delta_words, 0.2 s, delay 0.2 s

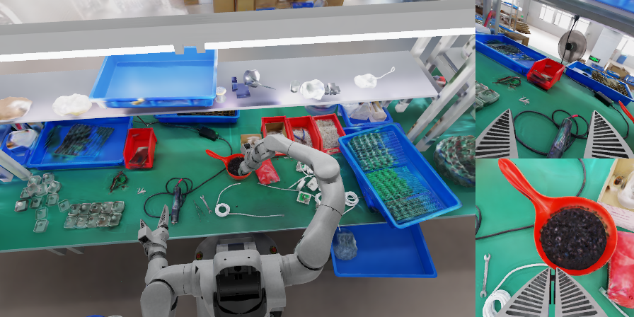R -1 1275 734, -31 93 17, 86 20 46, 5. L -405 1175 462, -30 36 89, 86 -30 41, 119. Camera 1407, -1 84 55, 100 2 0

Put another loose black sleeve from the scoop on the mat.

R left 1 down 12 near 51 tipnear 1 cw 1 tipright 5 close 4 L right 0 tipaway 0
